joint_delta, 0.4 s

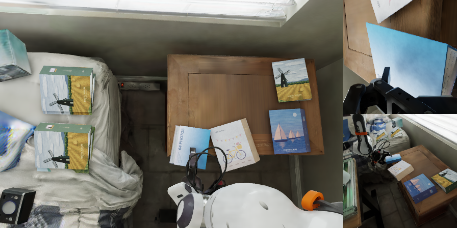R joints 21 47 14 -141 -136 118 82, 400 170 -24, 75 -16 -64, -65 3 -76, 87. Camera 427 323 876, 15 -9 -98, -5 -100 8

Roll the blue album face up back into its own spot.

R503497500498501500502496
